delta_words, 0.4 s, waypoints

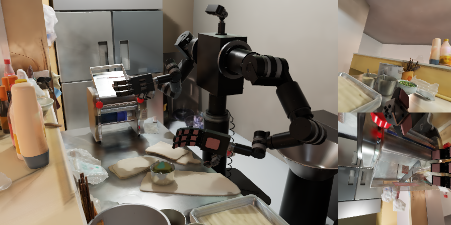R -241 558 1907, -48 88 3, -86 -48 16, 91, tips -30 88 165, 10 185 206, 6 212 184, 7 229 152. L 156 715 1324, -71 65 -27, 61 76 22, 122, tips -34 -91 164, 69 -223 214, 65 -250 188, 61 -267 155. Camera 922, 0 34 94, 100 0 0

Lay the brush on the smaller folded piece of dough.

R right 28 down 5 near 22 ccw 1 close 1t500500500i500500500m500500500 Lt500500500i500500500m500500500r500500500
